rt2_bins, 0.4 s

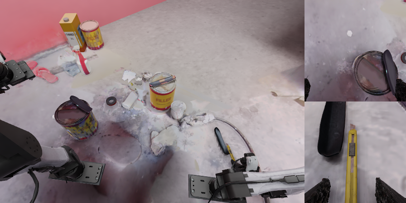R 166 -470 29, 77 20 -61, 23 -97 -3, 50. L 222 493 465, 35 39 -85, 75 -66 0, 93. Camera -84 -40 868, 57 7 -82, 12 -99 0

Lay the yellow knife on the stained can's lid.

0 128 128 123 128 128 128 121 128 128 128 128 128 128 1
